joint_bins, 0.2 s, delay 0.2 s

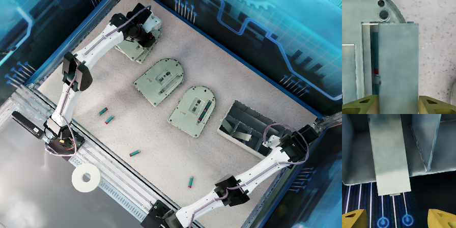R joints -17 147 152 -79 22 -112, 500 -527 122, 14 -42 -90, 99 6 12, 43. L joints -3 137 130 -60 5 3, 553 260 109, 38 -10 -92, -14 -99 5, 28. Camera 138 -195 1281, 17 13 -98, 62 -79 0

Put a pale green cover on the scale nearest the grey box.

128 127 127 129 128 128 120 128 129 129 127 129 129 67
